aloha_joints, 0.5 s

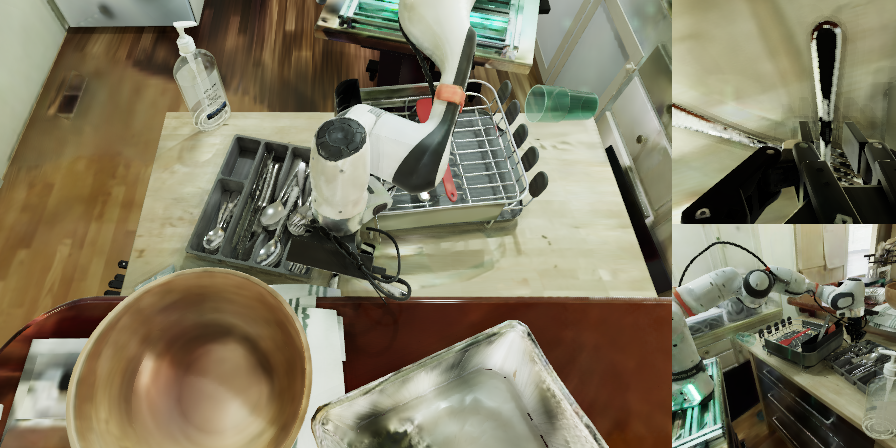R joints 11 73 -30 -48 36 122 164, 822 -34 28, 13 2 -99, 2 -100 -2, 26. Camera 1134 62 818, -45 -14 -88, -29 96 -1
[0.197, 1.275, -0.523, -0.834, 0.622, 2.123, 2.864, 0.30]

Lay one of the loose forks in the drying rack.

[0.179, 1.346, -0.529, -0.740, 0.613, 2.110, 2.877, 0.30]
